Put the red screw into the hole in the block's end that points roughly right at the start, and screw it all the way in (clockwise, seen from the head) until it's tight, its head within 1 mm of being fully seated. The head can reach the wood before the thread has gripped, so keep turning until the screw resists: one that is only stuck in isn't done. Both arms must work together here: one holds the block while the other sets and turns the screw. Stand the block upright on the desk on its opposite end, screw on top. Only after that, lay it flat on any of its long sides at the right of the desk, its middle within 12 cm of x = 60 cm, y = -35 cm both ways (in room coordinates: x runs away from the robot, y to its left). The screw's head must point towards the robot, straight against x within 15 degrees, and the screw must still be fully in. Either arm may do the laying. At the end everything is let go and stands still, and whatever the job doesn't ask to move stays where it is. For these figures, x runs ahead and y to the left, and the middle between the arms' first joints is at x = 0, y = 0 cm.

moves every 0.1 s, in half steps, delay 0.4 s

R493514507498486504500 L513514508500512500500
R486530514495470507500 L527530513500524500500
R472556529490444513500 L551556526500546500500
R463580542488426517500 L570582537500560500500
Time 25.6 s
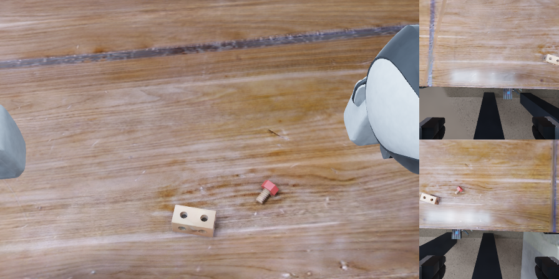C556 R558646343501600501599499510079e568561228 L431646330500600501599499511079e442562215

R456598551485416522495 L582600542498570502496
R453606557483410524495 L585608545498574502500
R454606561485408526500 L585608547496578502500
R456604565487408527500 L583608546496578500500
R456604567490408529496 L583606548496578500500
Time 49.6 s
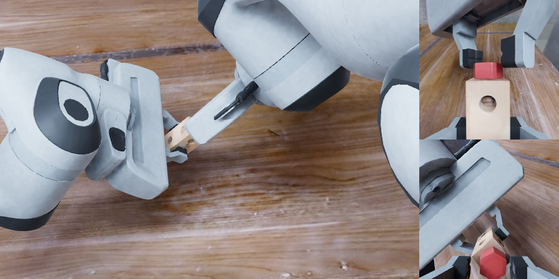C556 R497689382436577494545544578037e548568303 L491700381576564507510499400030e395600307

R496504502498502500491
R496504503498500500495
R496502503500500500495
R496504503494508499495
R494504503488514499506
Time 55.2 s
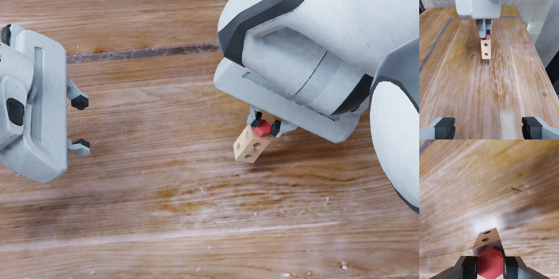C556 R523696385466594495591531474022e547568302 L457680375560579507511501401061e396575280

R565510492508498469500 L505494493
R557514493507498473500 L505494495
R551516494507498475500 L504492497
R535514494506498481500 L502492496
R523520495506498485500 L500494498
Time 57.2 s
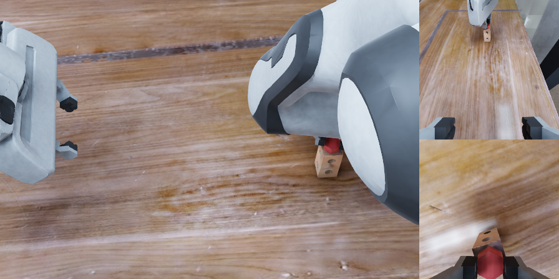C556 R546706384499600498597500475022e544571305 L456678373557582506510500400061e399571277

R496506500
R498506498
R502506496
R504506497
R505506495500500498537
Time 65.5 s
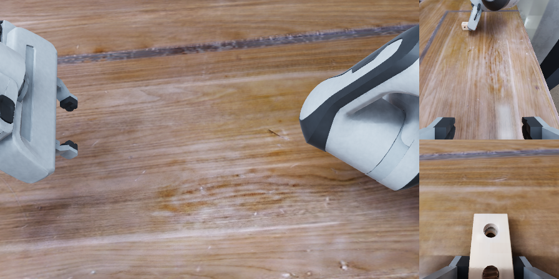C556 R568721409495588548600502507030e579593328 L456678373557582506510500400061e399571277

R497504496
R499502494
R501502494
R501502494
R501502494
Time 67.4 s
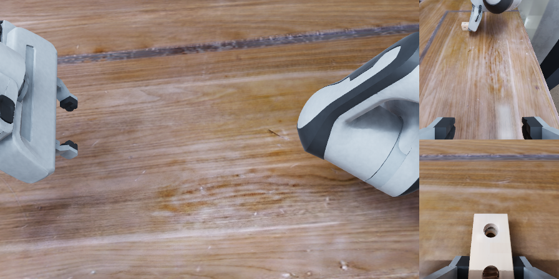C556 R567722408495587550600500510052e580594329 L456678373557582506510500400061e399571277

R503492512
R503492510
R501494508
R500474498
R499454490
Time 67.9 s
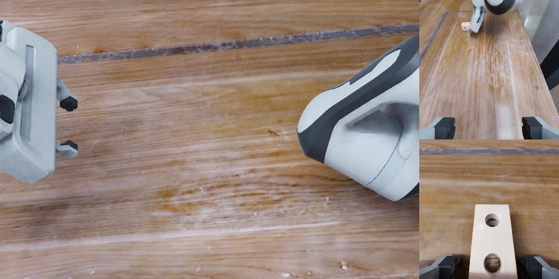C556 R568722408495587550600500510055e580594328 L456678373557582506510500400061e399571277

R501416476
R499384462
R496374449
R495374443494500503500
R495396443492498503500
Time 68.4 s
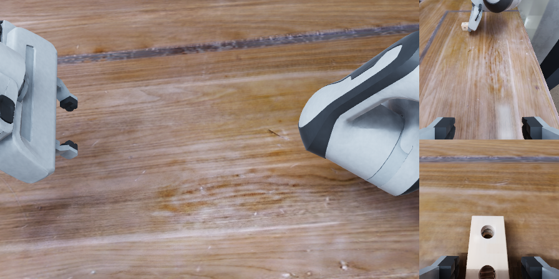C556 R569718410496586552600499509055e579591326 L456678373557582506510500400061e399571277

R496420447492498501500
R498446453494500501500
R497466461494500503500
R494484467494500503500
R495494473494500503500
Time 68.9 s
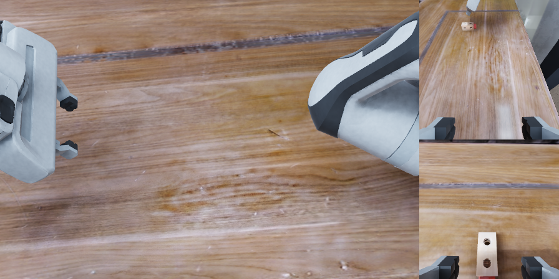C556 R569697406496585552600498509055e576577315 L456678373557582506510500400061e399571277

R495498477494500503500
R494500481496500503500
R494498481
R494498483
R496498485
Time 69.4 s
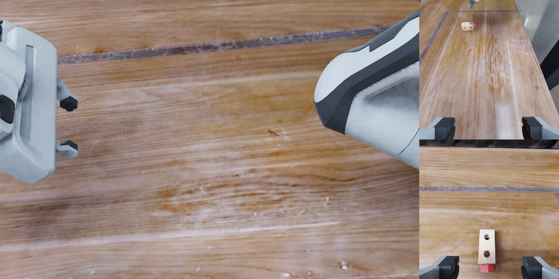C556 R569694404497586552600498509055e575572310 L456678373557582506510500400061e399571277

R497496490
R499496494
hold
hold
hold
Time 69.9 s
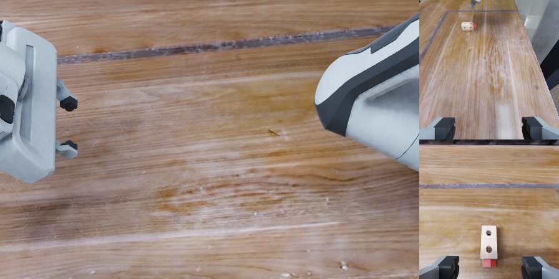C556 R568694402495586550600500509055e575572309 L456678373557582506510500400061e399571277

hold
hold
hold
hold
hold
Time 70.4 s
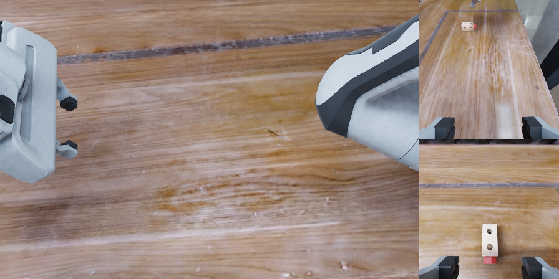C556 R568694401495587550600500509055e575571308 L456678373557582506510500400061e399571277

hold
hold
hold
hold
hold
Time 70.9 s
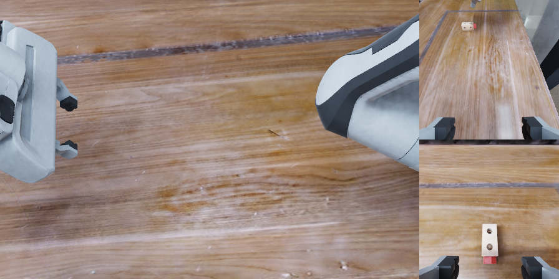C556 R568694401495587550600500509055e575571308 L456678373557582506510500400061e399571277

hold
hold
hold
hold
hold
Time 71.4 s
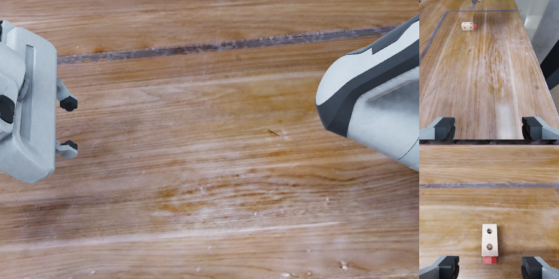C556 R568694401495587550600500509055e575571308 L456678373557582506510500400061e399571277

done
